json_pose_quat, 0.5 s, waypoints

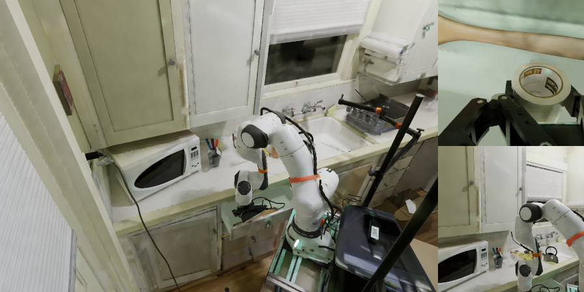R 350 -120 -150, 10 -28 -96, 54 82 -18, 56. Camera -9 792 1095, 40 -69 -60, -87 -50 0
{"arm": {"position": [0.350, -0.120, -0.150], "rotation": [0.088, 0.273, 0.950, -0.120], "gripper": 0.056}}

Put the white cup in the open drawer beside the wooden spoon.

{"arm": {"position": [0.355, -0.118, -0.155], "rotation": [0.093, 0.272, 0.951, -0.115], "gripper": 0.016}}
